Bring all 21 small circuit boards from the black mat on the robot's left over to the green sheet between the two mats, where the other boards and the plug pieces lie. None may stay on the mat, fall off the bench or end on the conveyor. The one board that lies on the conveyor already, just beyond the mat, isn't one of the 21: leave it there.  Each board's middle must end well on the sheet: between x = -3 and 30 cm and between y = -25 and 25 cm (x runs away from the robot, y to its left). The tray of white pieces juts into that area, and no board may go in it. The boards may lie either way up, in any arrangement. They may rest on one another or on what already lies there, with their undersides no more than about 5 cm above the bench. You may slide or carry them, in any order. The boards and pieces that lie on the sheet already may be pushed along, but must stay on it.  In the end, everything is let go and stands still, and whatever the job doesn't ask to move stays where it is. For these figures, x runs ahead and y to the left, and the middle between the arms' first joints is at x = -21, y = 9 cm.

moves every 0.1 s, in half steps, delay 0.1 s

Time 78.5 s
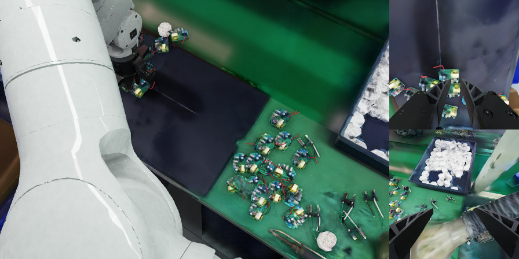C568 R640647254518583552595500467089e622567147 L458691359499600500445500416030e461557318

hold
L502516499
L504530500
L501540497
L501540497
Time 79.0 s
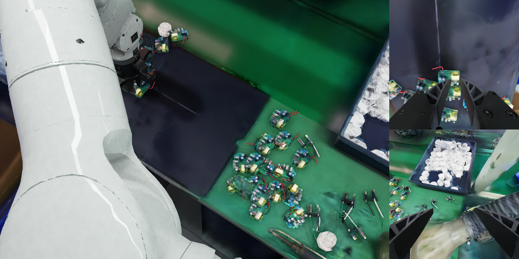C568 R640647254518583552595500467089e622567147 L458695359500600500445500416030e461560318

L501528497
L502516499
L501506502
hold
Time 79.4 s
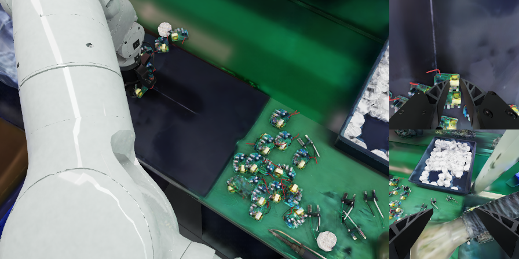C568 R640647254518583552595500467089e622567147 L457699359499600500445499416030e463564319

hold
hold
hold
L503500501500502500471
L502498499500502500471
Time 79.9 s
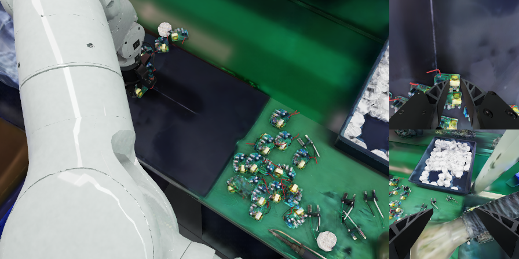C568 R640647254518583552595500467089e622567147 L458699359500600500445500417019e463563319

L500488500500500500482
L500478500500500500483
L512464493500500500483
L528454484
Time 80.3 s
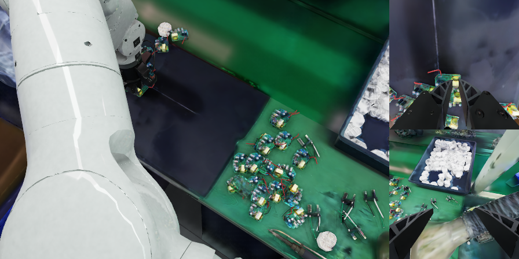C568 R640647254518583552595500467089e622567147 L459696358499600500445499417018e463559319

L574456465
L610464451
L640478435
L647490431
